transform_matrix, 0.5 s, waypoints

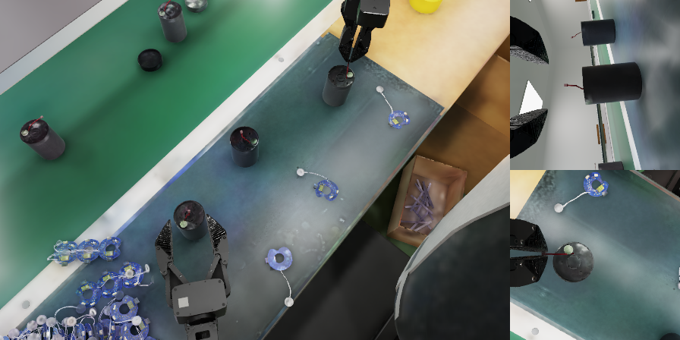R 397 -346 95, -8 12 -99, 86 52 0, 3. L 384 154 134, 80 -59 -14, 60 79 12, 59. Camera 175 217 792, 26 -29 -92, -75 -66 0
right matrix: -0.510 0.857 -0.075 0.397 0.849 0.515 0.119 -0.346 0.141 -0.003 -0.990 0.095; gripper: 0.003
left matrix: -0.038 0.601 0.799 0.384 0.180 0.790 -0.586 0.154 -0.983 0.122 -0.138 0.134; gripper: 0.059

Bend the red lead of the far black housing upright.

right matrix: -0.654 0.756 -0.020 0.401 0.756 0.654 0.013 -0.339 0.023 -0.007 -1.000 0.099; gripper: 0.000
left matrix: -0.039 0.600 0.799 0.384 0.181 0.790 -0.585 0.154 -0.983 0.122 -0.139 0.135; gripper: 0.060
